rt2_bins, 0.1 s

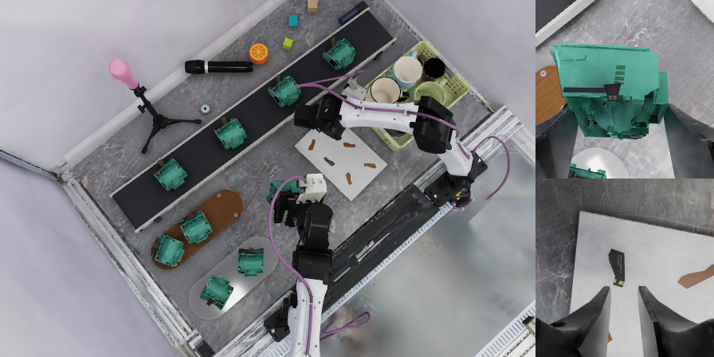R 348 -113 54, 14 -46 -88, -96 -29 0, 22. L 247 143 188, 78 -28 -56, -50 -82 -29, 64. Camera 138 300 1402, 15 -12 -98, -62 -78 0

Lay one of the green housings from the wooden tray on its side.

0 128 128 128 128 128 128 189 132 121 119 119 120 136 119
